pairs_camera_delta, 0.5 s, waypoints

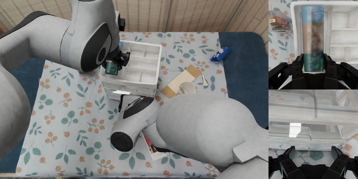R 19 58 865, 17 -28 95, 99 8 -15, 80. L -77 -85 687, 4 33 94, 99 13 -9, 42. Camera 858, -1 -39 -92

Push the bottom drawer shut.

R: position x=+1 y=-1 z=+0 rotation rx=+0.2 ry=+0.1 rz=+0.2 grip=-1 | L: position x=+0 y=-1 z=+18 rotation rx=+0.9 ry=+0.2 rz=+0.1 grip=-40
